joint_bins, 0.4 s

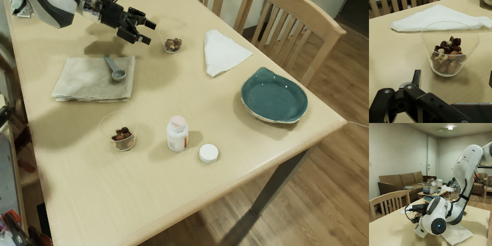R joints 24 46 18 -103 -97 110 -36, 631 271 51, 73 -53 -43, -58 -81 1, 88. Camera 351 -418 506, 32 53 -78, 87 -50 1

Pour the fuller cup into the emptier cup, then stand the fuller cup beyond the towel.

123 143 119 146 119 139 125 255
